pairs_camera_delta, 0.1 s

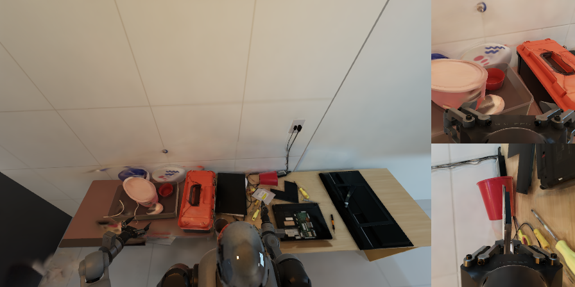R 320 406 1211, 7 -47 88, -3 88 48, 14. L -403 422 976, 27 -20 94, 95 23 -22, 103. Camera 1272, -1 -68 -73

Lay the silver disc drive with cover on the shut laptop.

R: position x=-1 y=-4 z=-2 rotation rx=+0.5 ry=+0.0 rz=-0.1 grip=-14
